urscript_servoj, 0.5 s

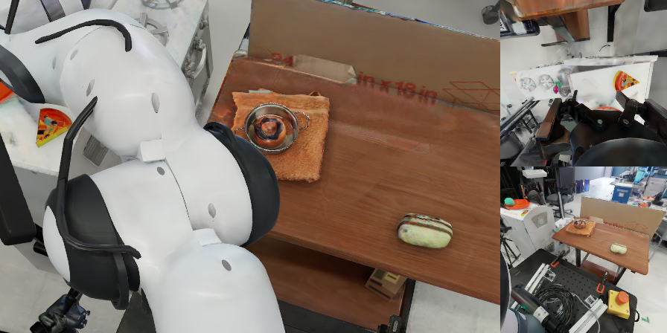R joints 32 50 21 -67 -18 114 -34, 536 542 152, 0 0 -100, -100 6 0, 89. Camera 61 30 1044, 41 15 -90, 35 -94 0
servoj([0.5543, 0.8688, 0.3649, -1.1718, -0.3064, 1.9983, -0.5849])
rq_move(0)

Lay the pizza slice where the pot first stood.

servoj([0.6702, 0.8421, 0.3317, -1.2063, -0.3019, 1.8134, -0.2333])
